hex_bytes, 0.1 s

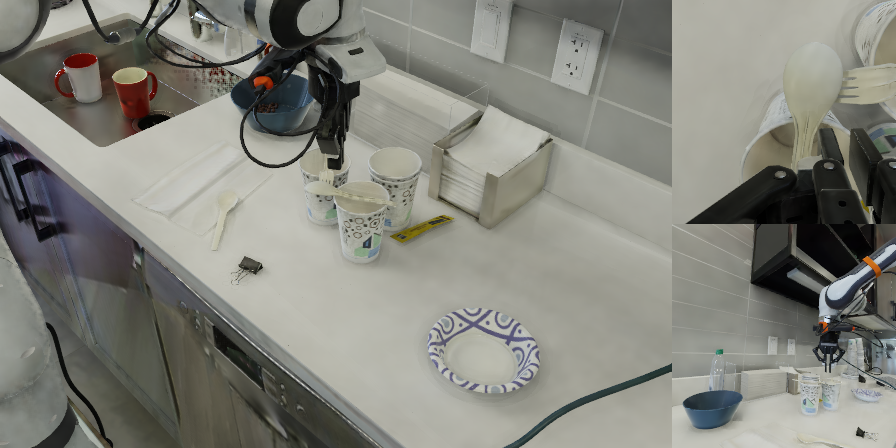R -5 614 911, 1 100 -1, 22 0 97, 12. Camera 782, 0 63 78, 100 1 0

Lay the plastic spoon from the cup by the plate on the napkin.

7627CB7CA80080D841A60
